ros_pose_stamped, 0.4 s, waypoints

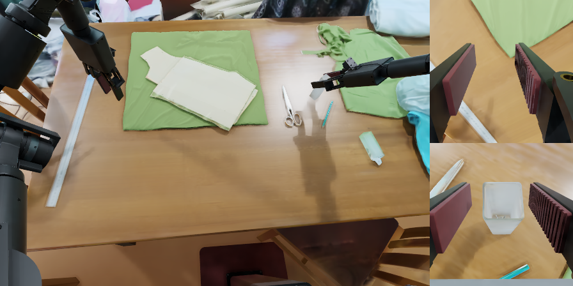R 623 -223 83, 52 34 -78, 55 -83 0, 54. L 559 459 142, 1 1 -100, -56 -83 -2, 38. Camera 74 215 755, 44 -7 -90, -7 -100 4
right_pose: {position: {x: 0.6233, y: -0.2228, z: 0.0825}, orientation: {x: -0.904, y: -0.272, z: -0.316, w: 0.094}}
right_gripper: {position: 0.0542}
left_pose: {position: {x: 0.5593, y: 0.4587, z: 0.1418}, orientation: {x: -0.957, y: 0.290, z: -0.003, w: 0.008}}
left_gripper: {position: 0.0380}

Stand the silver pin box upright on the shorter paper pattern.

right_pose: {position: {x: 0.6231, y: -0.2225, z: 0.0822}, orientation: {x: -0.904, y: -0.273, z: -0.315, w: 0.090}}
right_gripper: {position: 0.0413}
left_pose: {position: {x: 0.5594, y: 0.4586, z: 0.1419}, orientation: {x: -0.957, y: 0.291, z: -0.003, w: 0.008}}
left_gripper: {position: 0.0400}
